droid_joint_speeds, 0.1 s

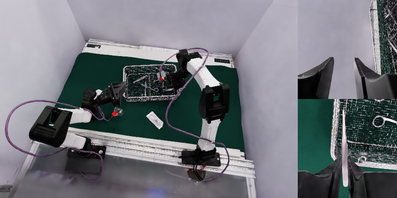R joints 16 114 101 -74 -24 -88, 368 -161 121, -8 40 -92, 97 25 3, 8. L joints -12 82 18 63 51 90, 320 120 188, 44 -90 -2, -2 1 -100, 33. Camera -159 -41 932, 48 3 -88, 6 -100 0

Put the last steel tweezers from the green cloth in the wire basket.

[0.23, 0.39, 0.55, -0.07, -0.01, 0.23, 1.00, 0.00, 0.00, 0.00, 0.00, 0.00, 0.00, 0.60]
